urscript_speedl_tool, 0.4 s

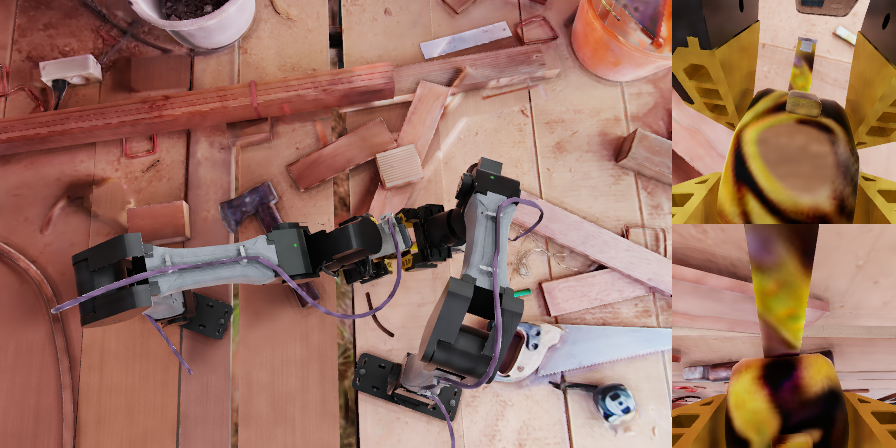R 119 1002 176, -62 77 -12, 15 -3 -99, 53. L 80 988 170, 62 76 20, 30 1 -95, 56. Camera 1097, 0 98 21, 100 0 0

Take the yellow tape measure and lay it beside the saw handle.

speedl(in_tool([0.010, 0.001, -0.009, -0.01, 0.03, -0.10]), a=5) # right
rq_move(224) # right
speedl(in_tool([0.001, 0.001, -0.001, 0.01, 0.00, 0.02]), a=5) # left
rq_move(48) # left
